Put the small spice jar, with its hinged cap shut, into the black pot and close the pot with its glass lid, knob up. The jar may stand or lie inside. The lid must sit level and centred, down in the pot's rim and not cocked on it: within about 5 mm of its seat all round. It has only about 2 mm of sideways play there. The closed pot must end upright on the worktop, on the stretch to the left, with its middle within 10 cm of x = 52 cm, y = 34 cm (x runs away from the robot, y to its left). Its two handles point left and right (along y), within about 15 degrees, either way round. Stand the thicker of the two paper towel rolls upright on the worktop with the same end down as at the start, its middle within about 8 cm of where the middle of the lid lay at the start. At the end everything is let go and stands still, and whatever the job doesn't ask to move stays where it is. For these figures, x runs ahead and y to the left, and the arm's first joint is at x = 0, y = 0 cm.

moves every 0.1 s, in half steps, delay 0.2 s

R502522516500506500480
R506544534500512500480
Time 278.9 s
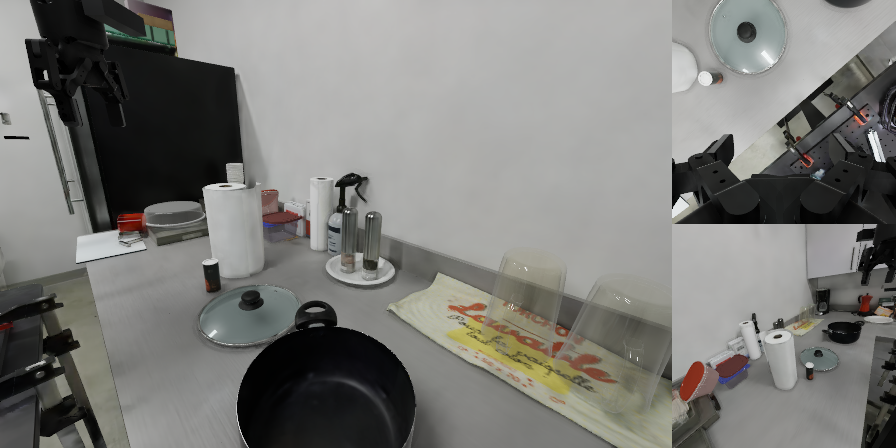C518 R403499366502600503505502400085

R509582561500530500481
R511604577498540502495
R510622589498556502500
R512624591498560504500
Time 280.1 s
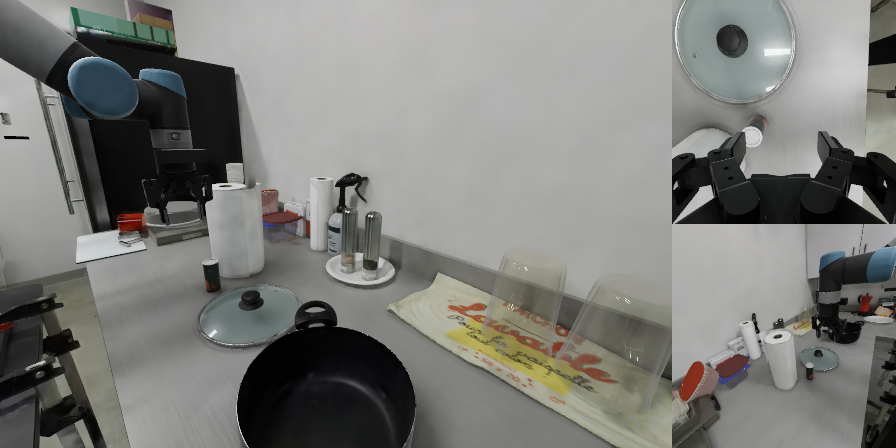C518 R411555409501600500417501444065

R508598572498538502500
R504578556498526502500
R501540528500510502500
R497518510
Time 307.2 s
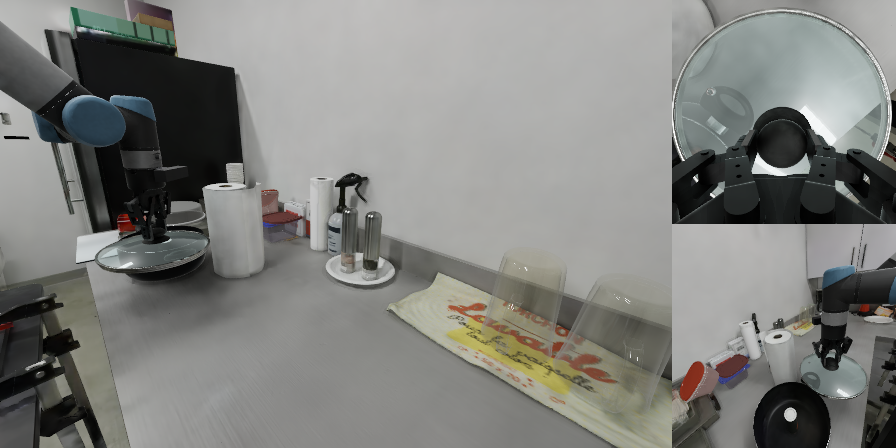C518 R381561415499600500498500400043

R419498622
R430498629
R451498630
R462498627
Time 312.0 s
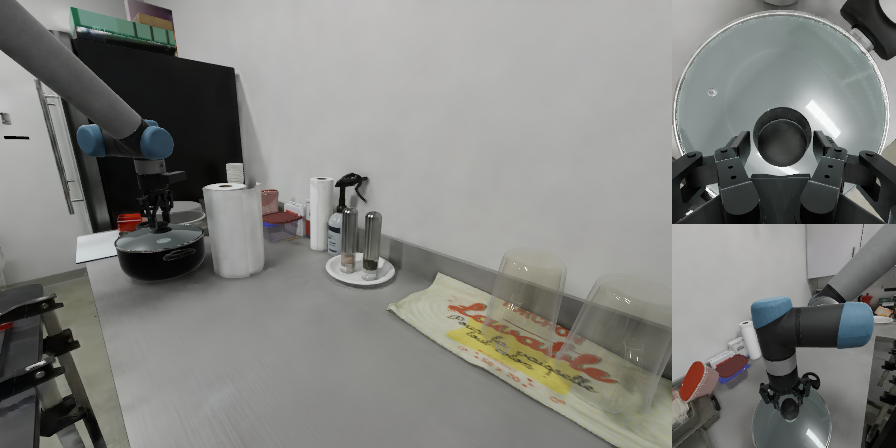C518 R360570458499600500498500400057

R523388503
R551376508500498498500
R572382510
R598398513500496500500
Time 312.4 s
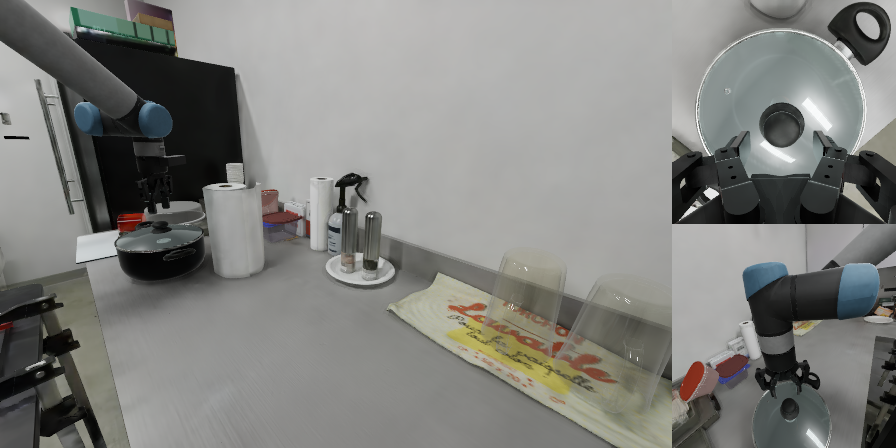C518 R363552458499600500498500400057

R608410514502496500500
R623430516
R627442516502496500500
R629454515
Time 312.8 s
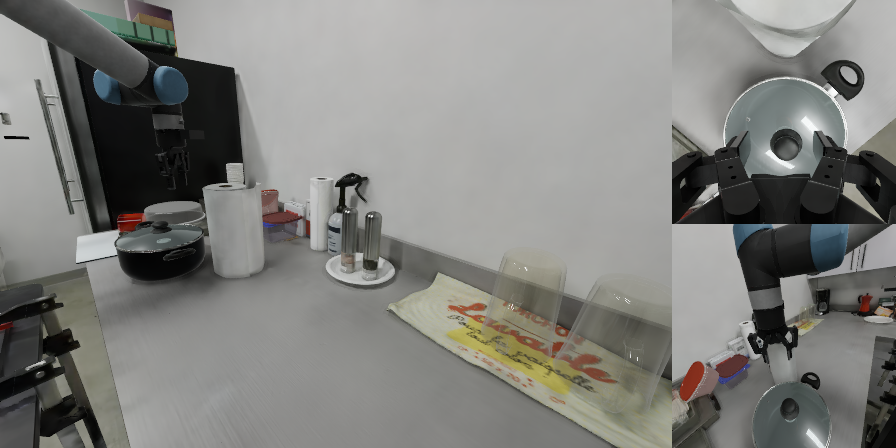C518 R382536461500600500501500400057

R627462516500496500500
R602472512
R580480509
R539490506
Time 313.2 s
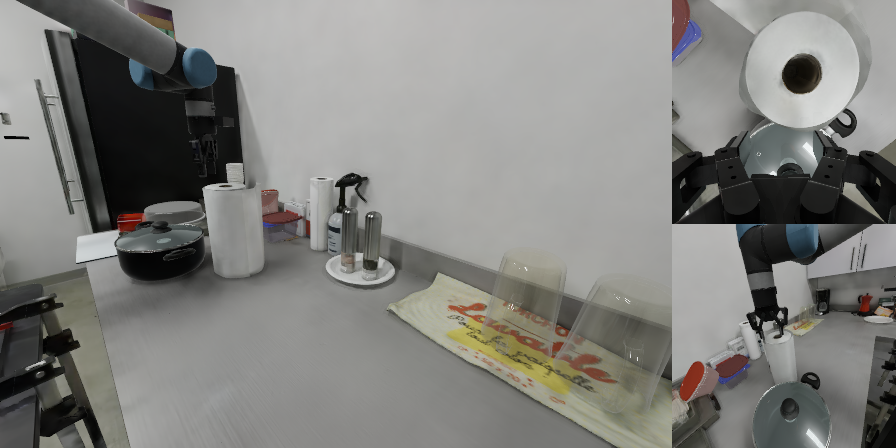C518 R405528463500600500503500400057

R516498502
hold
hold
hold
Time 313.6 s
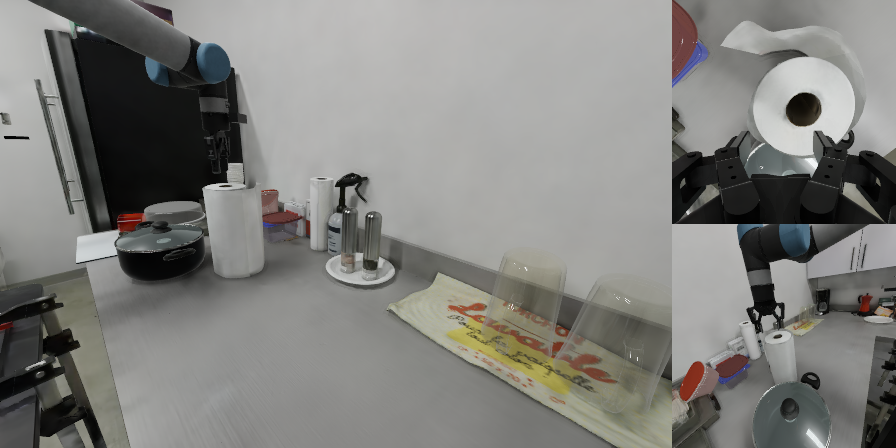C518 R410527464500600500503500400057

hold
R511518509
R522538518
R527552521
R524552517
R515550508
R508550503
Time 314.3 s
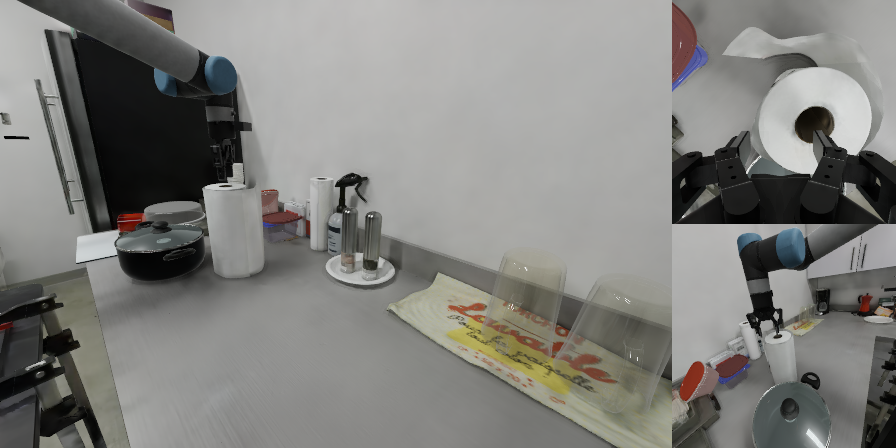C518 R413535467500600500503500400057

R502548500
R502548500
R502530500
R500514498
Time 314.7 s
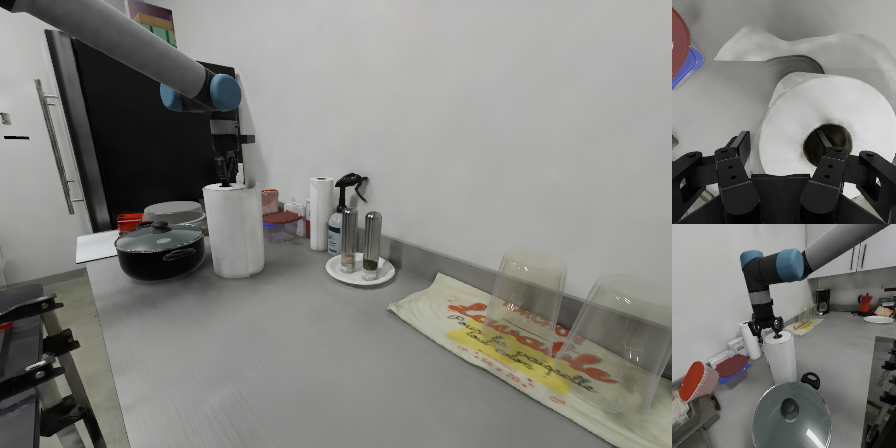C518 R414543468500600500503500400057

hold
hold
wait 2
R502500500500500500460
R502500500500500500460
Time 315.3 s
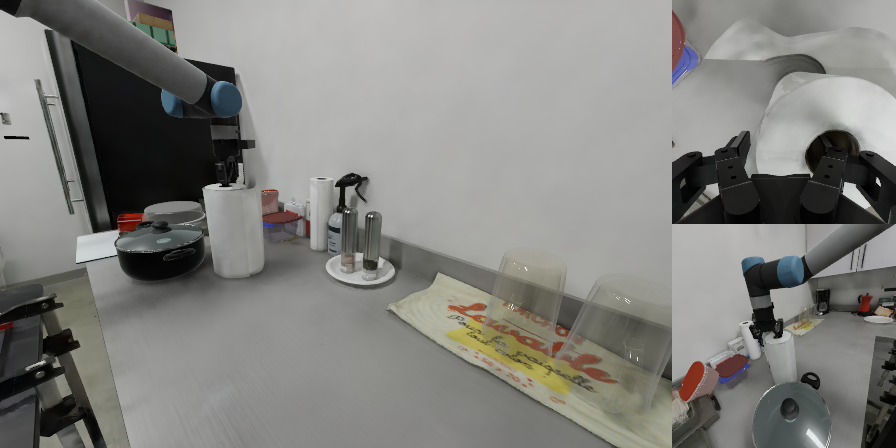C518 R414545467500600500503500400057

R500500500500500500460
R500500500500500500460
R500502500500500500472
R500502500500500500472
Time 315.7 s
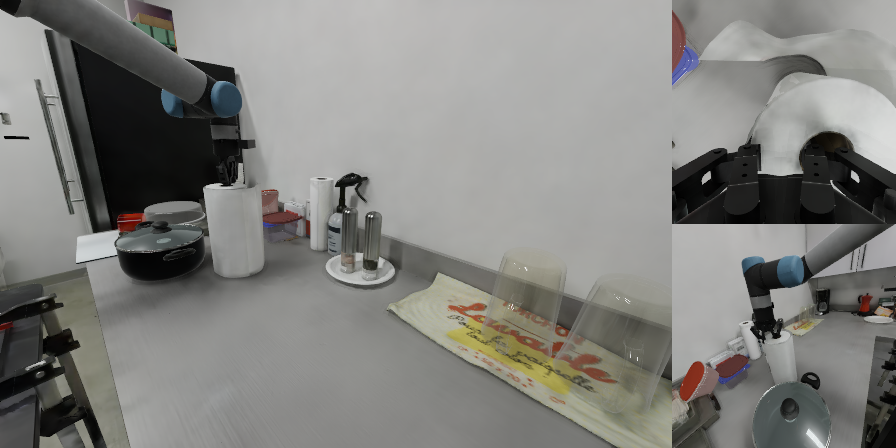C518 R414545467500600500503500400028

R500486500500500500472
R500472500
R500458500
R500452500
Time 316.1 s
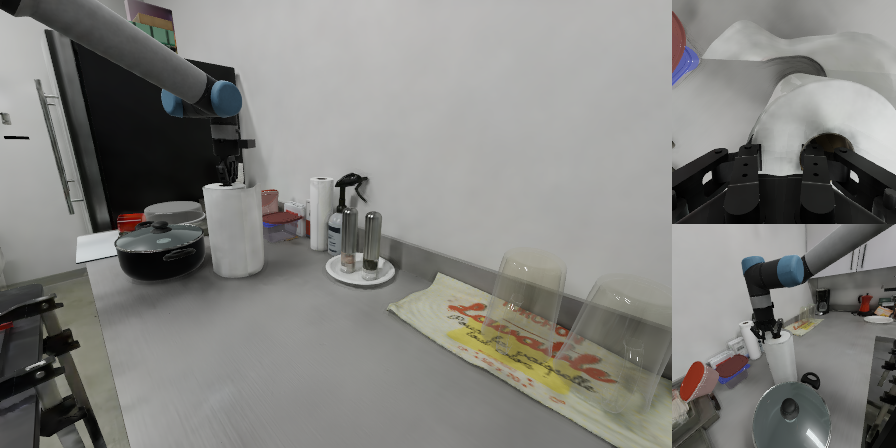C518 R414543467500600500503500400028

R500464500
R500478502
R500490502
R500490502
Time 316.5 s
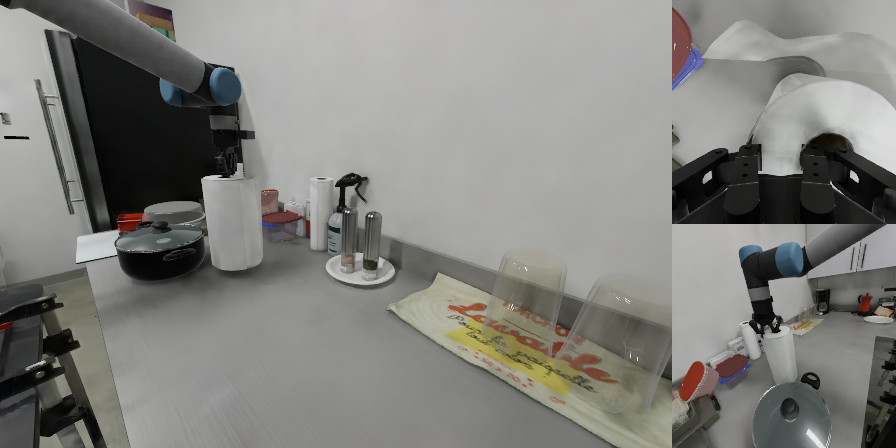C518 R414538467499600500503500400027

R500492502
R500492502
R500494502
R500496500
hold
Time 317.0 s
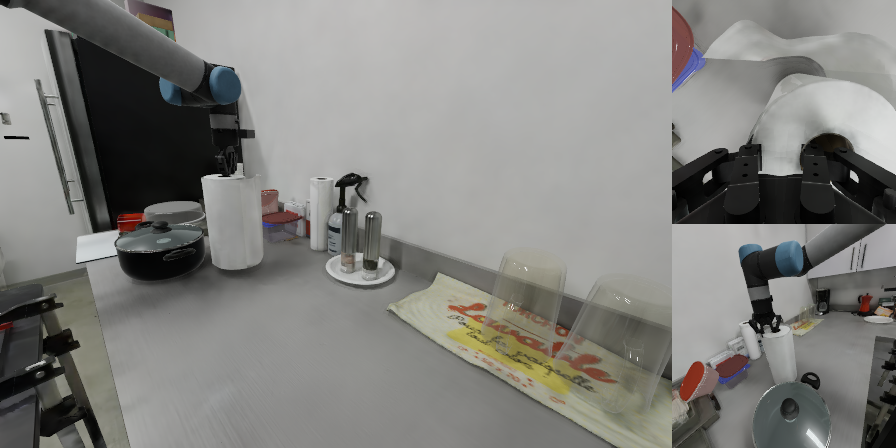C518 R414537467500600500503500400027

hold
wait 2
R510500481
R520500461
R538498429
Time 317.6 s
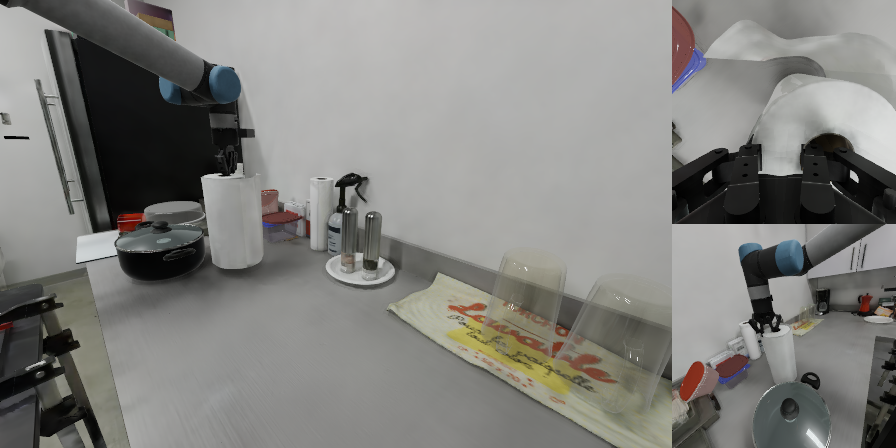C518 R415537467500600500503500400027

R548500410
R559500386
R564500378
R568500371
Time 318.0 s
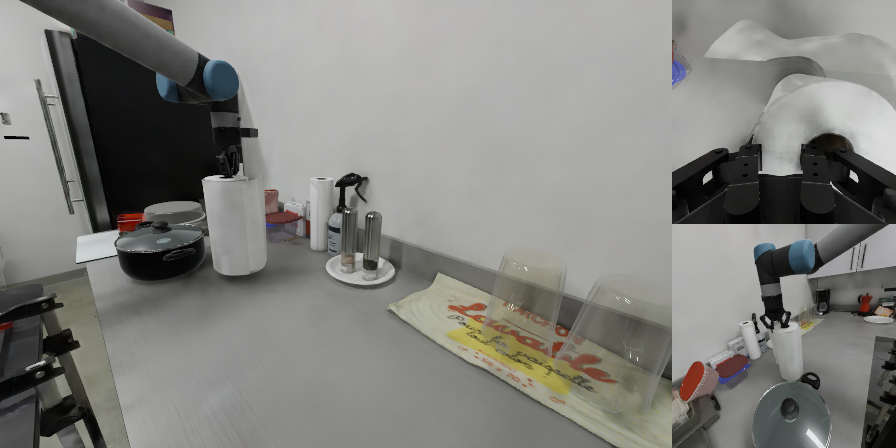C518 R422537452500600500503500400027

R568500371
R566502372
R566502372
R559510384
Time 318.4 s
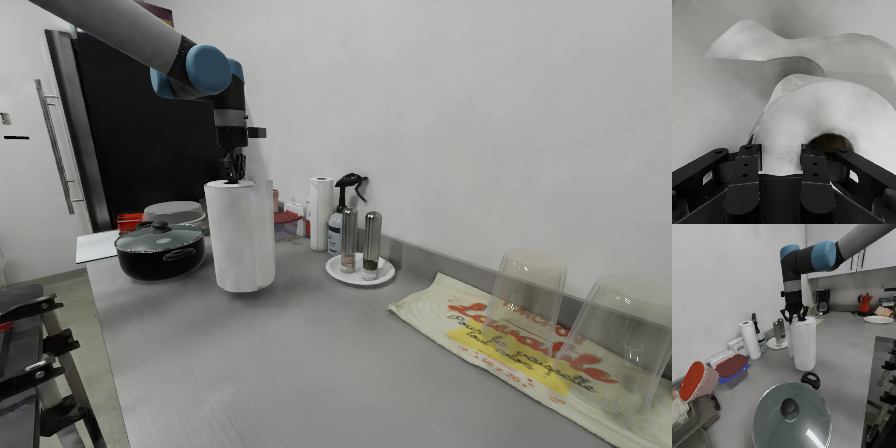C518 R435537428500600500503500400027

R554516395
R536530429
R523538453
R508540483
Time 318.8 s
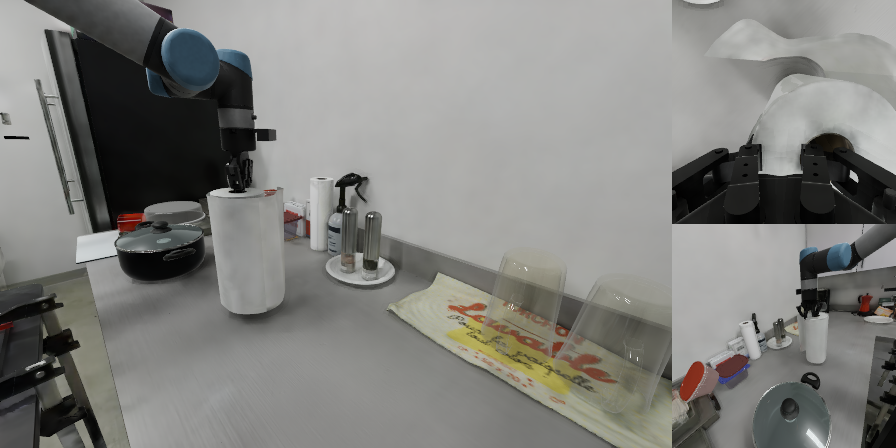C518 R445539409500600500503500400027

R503538492
R500524498
R498514498
R500508498
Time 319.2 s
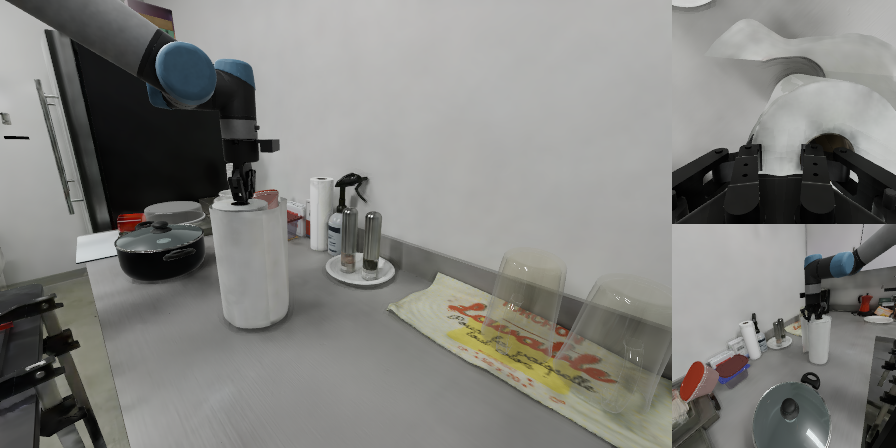C518 R446544407500600501503501400027

R500508498
R498508498
R498504500
hold
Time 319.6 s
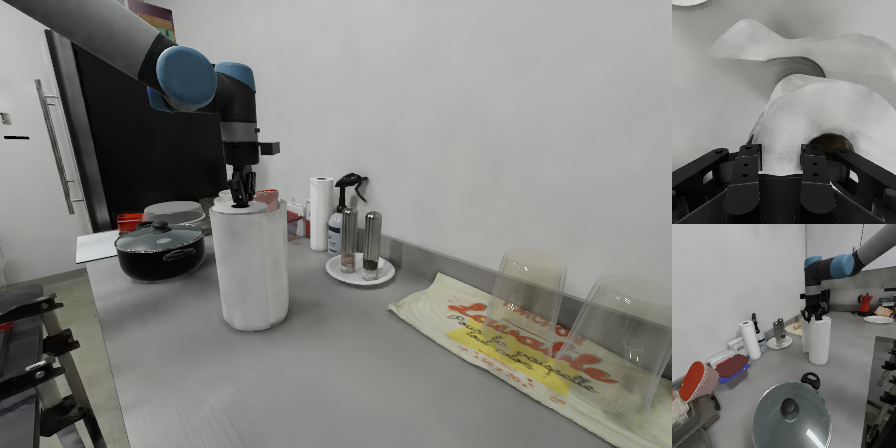C518 R446545407500600501503501400027

hold
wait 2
R500500500500500500522
R500500500500500500522
R500500500500500500522
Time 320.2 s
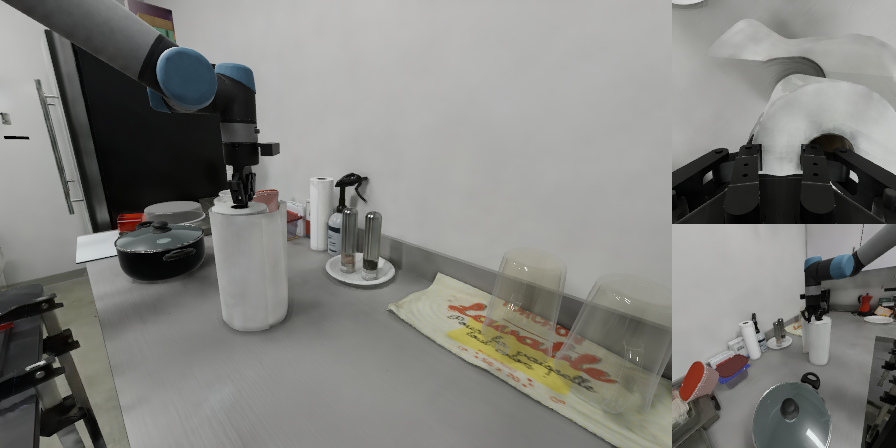C518 R446545407500600500503500400027

R500502500500500500515
hold
R500500500
R500478500
